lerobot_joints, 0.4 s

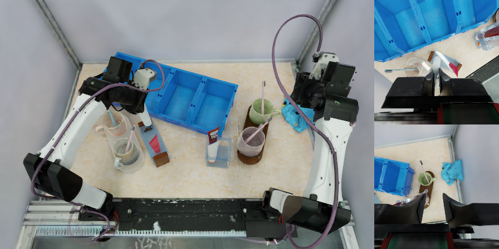R joints -17 69 85 -55 -8 -4, 307 -379 314, 77 -9 -63, -15 -99 -4, 49. L joints -20 86 89 -59 10 15, 321 161 234, 44 -36 -82, -63 -77 0, 9. Camera -159 -26 964, 49 2 -87, 0 -100 -3
{"right_j1.pos": -16.9, "right_j2.pos": 68.9, "right_j3.pos": 85.2, "right_j4.pos": -54.8, "right_j5.pos": -7.6, "right_j6.pos": -3.9, "right_grip.pos": 58, "left_j1.pos": -20.4, "left_j2.pos": 85.6, "left_j3.pos": 88.5, "left_j4.pos": -59.2, "left_j5.pos": 10.1, "left_j6.pos": 15.3, "left_grip.pos": 10}

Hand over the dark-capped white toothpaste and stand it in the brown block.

{"right_j1.pos": -20.2, "right_j2.pos": 73.9, "right_j3.pos": 89.8, "right_j4.pos": -57.6, "right_j5.pos": -1.7, "right_j6.pos": -1.3, "right_grip.pos": 57, "left_j1.pos": -20.4, "left_j2.pos": 85.6, "left_j3.pos": 88.5, "left_j4.pos": -59.2, "left_j5.pos": 10.1, "left_j6.pos": 15.3, "left_grip.pos": 0}
